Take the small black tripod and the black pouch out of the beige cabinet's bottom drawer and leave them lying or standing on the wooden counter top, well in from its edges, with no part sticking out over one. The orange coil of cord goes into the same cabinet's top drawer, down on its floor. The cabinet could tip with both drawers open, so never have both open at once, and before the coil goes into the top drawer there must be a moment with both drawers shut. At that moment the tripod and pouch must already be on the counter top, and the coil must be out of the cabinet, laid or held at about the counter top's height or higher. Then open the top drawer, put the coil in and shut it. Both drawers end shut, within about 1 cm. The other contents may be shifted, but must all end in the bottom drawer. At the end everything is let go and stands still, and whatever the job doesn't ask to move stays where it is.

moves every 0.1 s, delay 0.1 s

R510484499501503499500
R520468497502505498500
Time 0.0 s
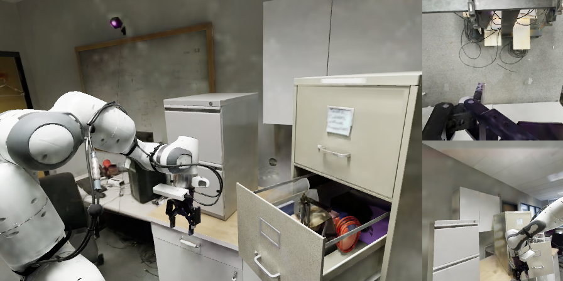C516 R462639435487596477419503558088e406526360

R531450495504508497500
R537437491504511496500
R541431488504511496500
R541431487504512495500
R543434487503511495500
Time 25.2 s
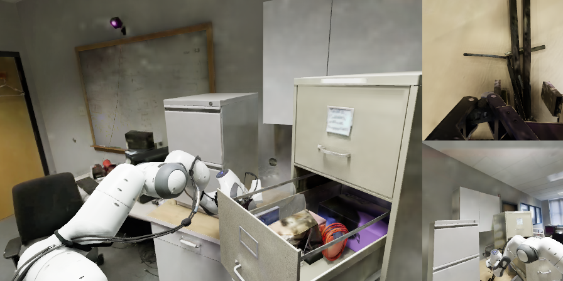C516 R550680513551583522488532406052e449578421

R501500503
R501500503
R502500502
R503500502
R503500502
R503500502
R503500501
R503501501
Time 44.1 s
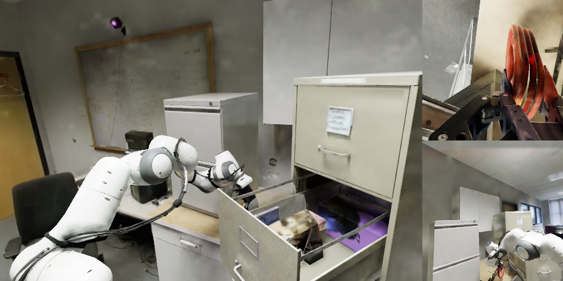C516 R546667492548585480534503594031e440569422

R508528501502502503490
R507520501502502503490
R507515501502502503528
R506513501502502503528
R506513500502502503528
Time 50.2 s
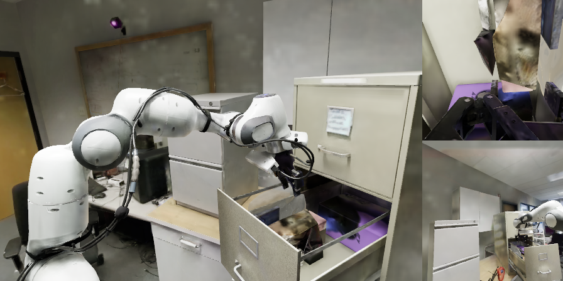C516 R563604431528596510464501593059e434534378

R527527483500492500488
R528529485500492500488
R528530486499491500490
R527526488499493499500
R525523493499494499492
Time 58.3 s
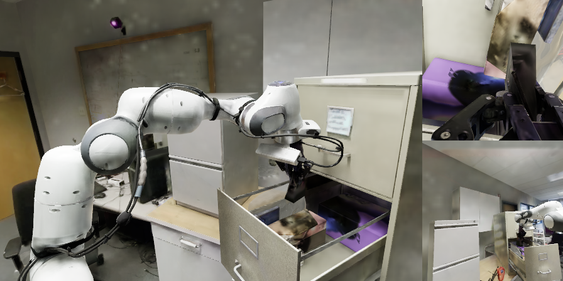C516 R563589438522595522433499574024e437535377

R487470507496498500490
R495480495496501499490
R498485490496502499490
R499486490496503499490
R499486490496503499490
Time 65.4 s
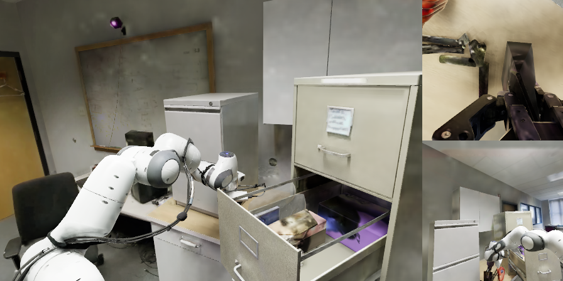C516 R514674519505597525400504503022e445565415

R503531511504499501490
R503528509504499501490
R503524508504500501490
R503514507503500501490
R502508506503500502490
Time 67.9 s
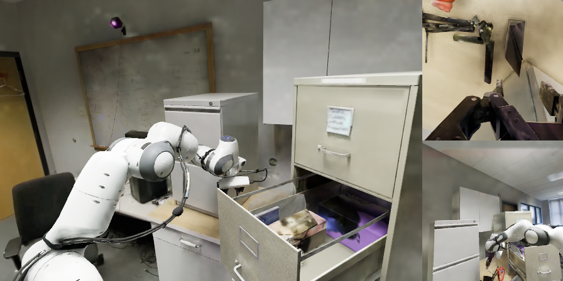C516 R516652518504596529400504502048e442555408

R494496488
R495495491
R497495494
R498498497
hold
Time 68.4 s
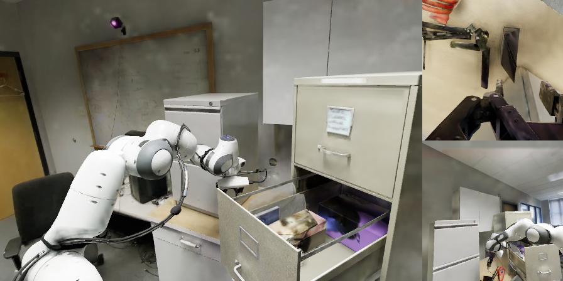C516 R514650515503596528400503502048e442553407

R501502501
R502502502
R503501502
R503501502
R503501503
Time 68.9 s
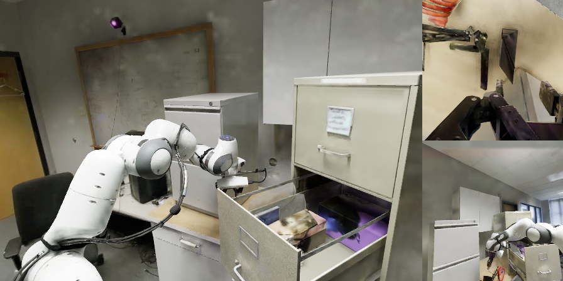C516 R514650514504596527400503502048e441552406

R502501503
R502501503
R502501503
R495489492502506501500
R488478481503513502500
R480464469504520503500
R473454458504524504500
R467449449504526505500
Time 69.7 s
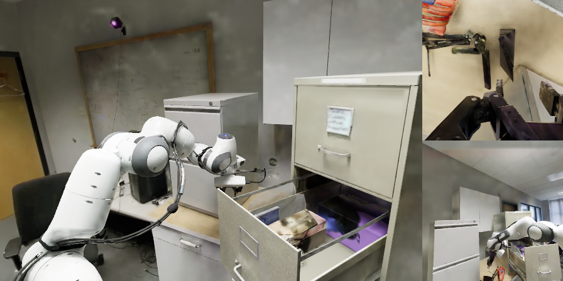C516 R512644511505596529402500518048e438547401

R465449445504527505500
R463453443505527505500
R463456443505527505500
R463460443505527505500
R464461442505527505500
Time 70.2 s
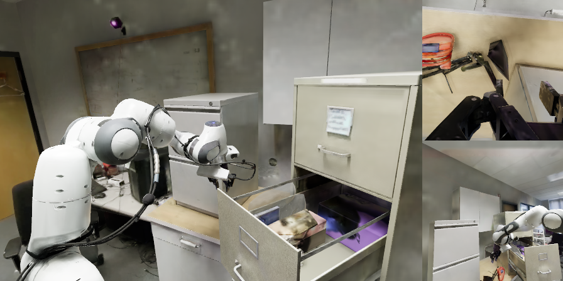C516 R502626495509595530413492549048e425534385

R467466444505526504500
R470470446505524504500
R474477453504520504500
R477481454505519504500
R478483453505519504500
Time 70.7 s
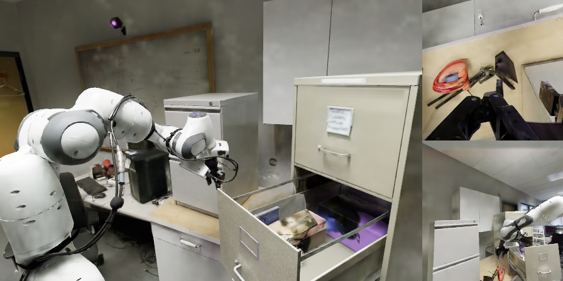C516 R492615478513594531433485573048e411527366

R481485456504517504500
R481485453504518504500
R482484450505519504500
R483486452504517504500
R483487449504518504500
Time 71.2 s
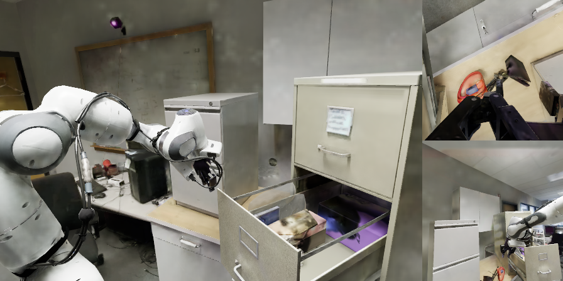C516 R488610465516593532450479584048e403527355

R483487448504519504500
R484489452504517504500
R486490450504517504500
R488490448504518505500
R491492450504517504500
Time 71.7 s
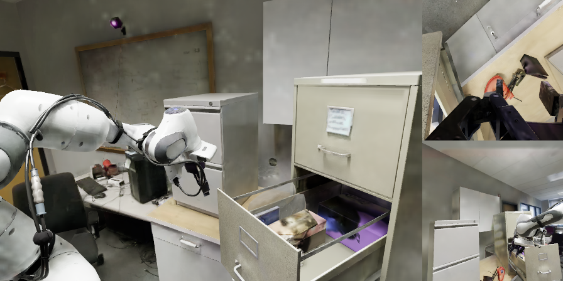C516 R485606449519593532471474592048e391529343

R494492449504518504500
R495493448505518504500
R496494450505517505500
R499495449505517505500
R501496449505518505500
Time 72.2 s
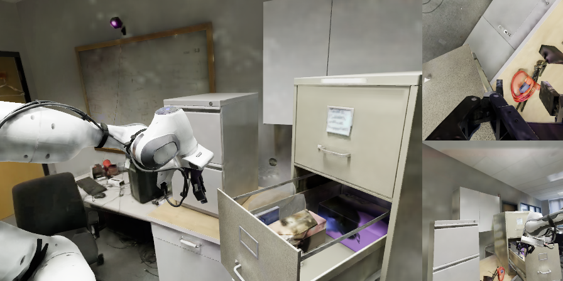C516 R486603430522592531496469595048e379534335

R502496451505517505500
R504497451505517505500
R506498451505517505500
R507498453505517505500
R510499453505517505500
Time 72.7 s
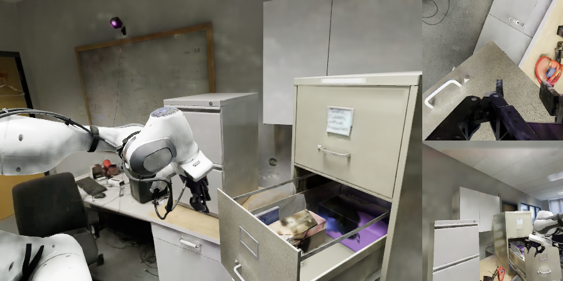C516 R490602413525592529519466592048e371538333

R511499454506517505500
R512500456505517505500
R513500456505517505500
R514501456505517505500
R515501457505517505500
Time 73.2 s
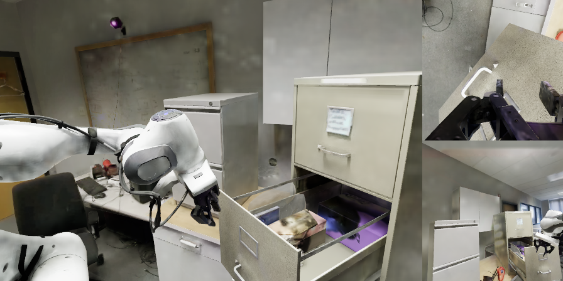C516 R496603398527592527538464585048e367540335

R518500458505517505495
R520500460505516505495
R521500464505515505500
R519499473504512505500
R519499478503510504500
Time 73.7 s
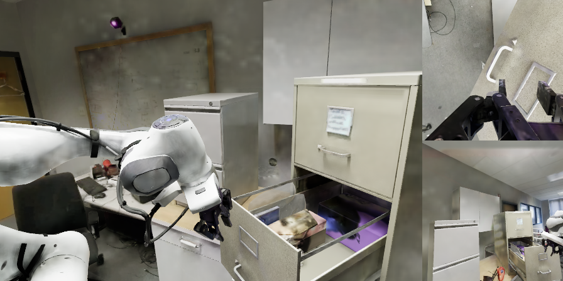C516 R502603383529592526556462573043e366539338

R519499483503508504500
R518499485503507504500
R517498487503506503500
R516498489503506503500
R514498490502505502500
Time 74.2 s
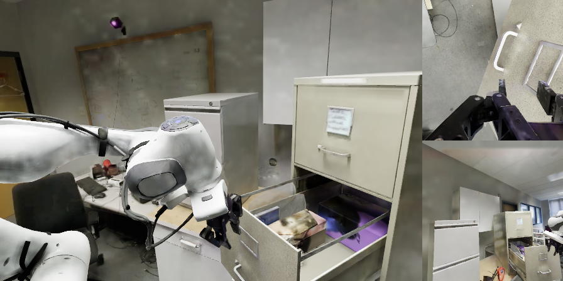C516 R506604377528593524564463567043e369537341

R513498491502504502500
R513498492503504502500
R513498491503504501500
R511498493503503501500
R509497496502502501500
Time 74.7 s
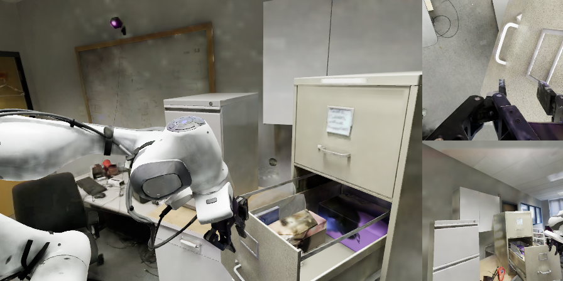C516 R508604374528593524567464564043e371535342

R508497498
R507497499
R506497499
R506498499
R505498500
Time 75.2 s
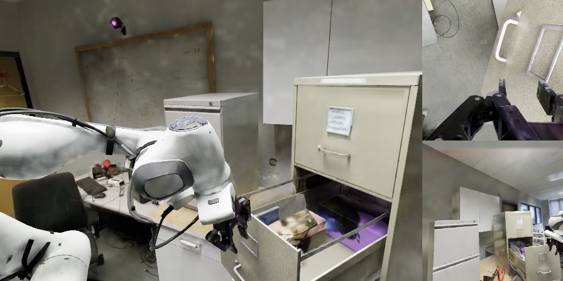C516 R510604373528593524568464563043e372535342

R503499501
R501499503
R500499504
R499499504
R499499504
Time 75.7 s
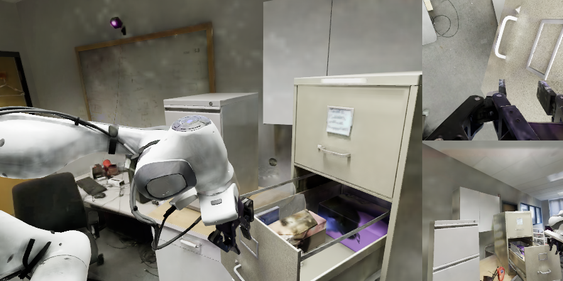C516 R511604373528593524569464563043e374534342

R498499504
R498500503
R499500502
hold
hold
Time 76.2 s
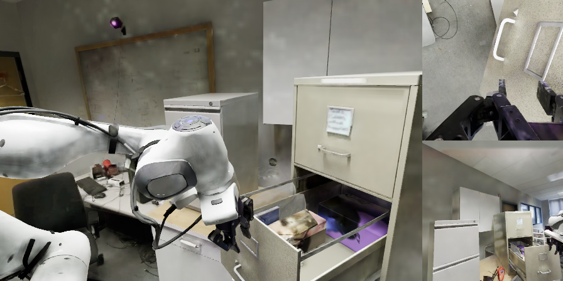C516 R511604374527593525569463563043e374534342

hold
R504500502
R509500505
R514500507
R519500509
R522501509
R524502509
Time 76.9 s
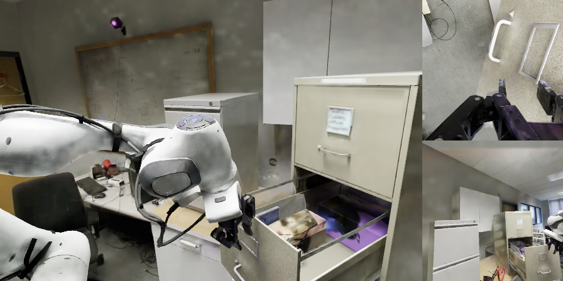C516 R513603376527593526568463563043e377533342

R526502510500501499500
R528502510501501498500
R535502514503501496500
R546502520504501493500
R557502526505501491500
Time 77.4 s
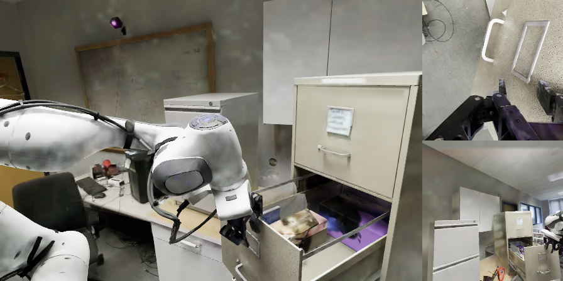C516 R518604379527592528568461562043e384531343

R564502530505501490500
R566502530505501490500
R567502531505501490500
R567502531505501490500
R566502530505501490500
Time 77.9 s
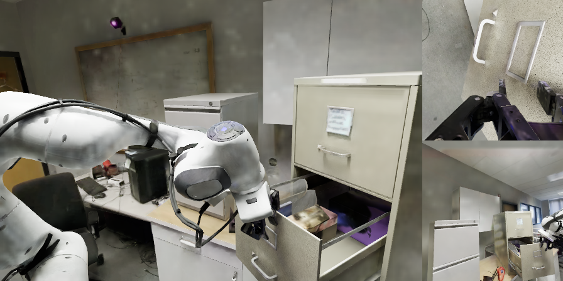C516 R534604387535587536565450558043e396528346

R565502530505501490500
R565503530504501490500
R565503530504501490500
R565503530504501490500
R565503530503501490500
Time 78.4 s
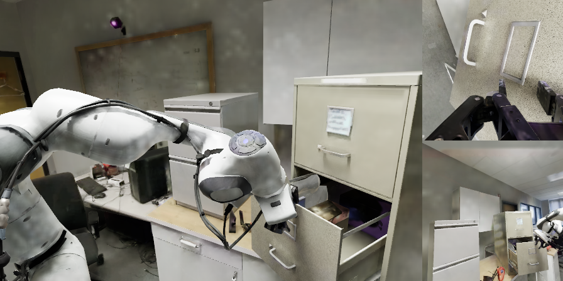C516 R552605397543579544559439553043e411527353

R565503529503502491500
R565503529503502491500
R565503529503502490500
R565503529503502490500
R566503529503502490500
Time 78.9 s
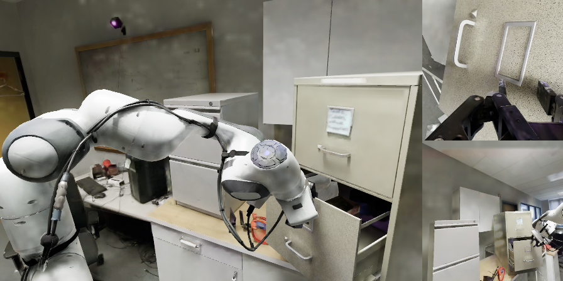C516 R567606405548572550554431548043e424529362

R566503529503502491500
R561503527502502491500
R558503526502502492500
R556503524502502492500
R549503521502502494500
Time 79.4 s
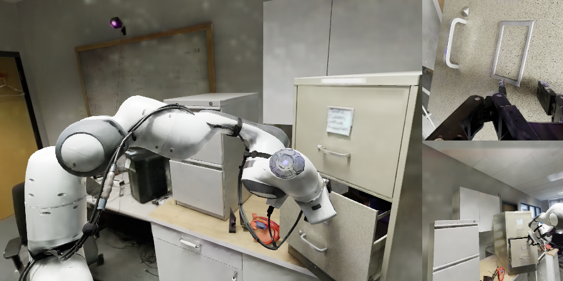C516 R584606414555564554547423543043e437534372

R543503518501502495500
R537503515500502497500
R532503512500502497500
R530503511
R528503510
